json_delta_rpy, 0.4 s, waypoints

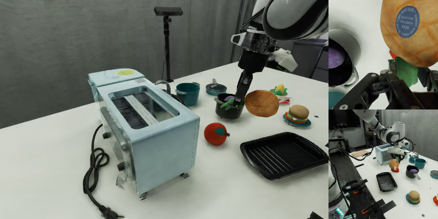R 572 51 150, 9 11 -99, -49 87 5, 34. Camera 283 560 445, 70 -50 -52, -59 -81 -2

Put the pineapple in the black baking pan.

{"arm": {"position": {"x": -104.2, "y": 46.9, "z": -54.1}, "rotation": {"roll": 0.8, "pitch": -8.0, "yaw": 17.6}, "grip": 0.00}}
